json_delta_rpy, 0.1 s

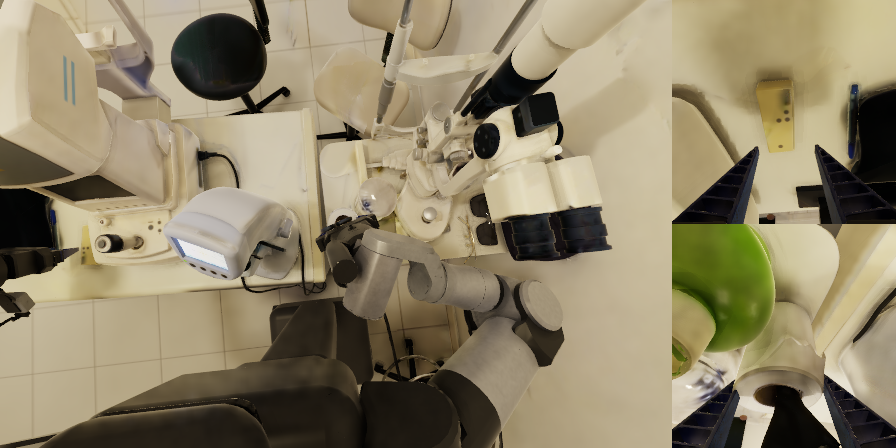R 301 -170 89, 29 9 -95, -30 95 0, 76. L 320 537 76, 18 2 -98, 10 99 3, 57. Camera 237 -154 761, 10 0 -99, -11 -99 -1

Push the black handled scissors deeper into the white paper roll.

{"right": {"position": {"x": -0.2, "y": 0.3, "z": -0.1}, "rotation": {"roll": 0.1, "pitch": -0.1, "yaw": 0.1}, "grip": 0.34}, "left": {"grip": 0.56}}
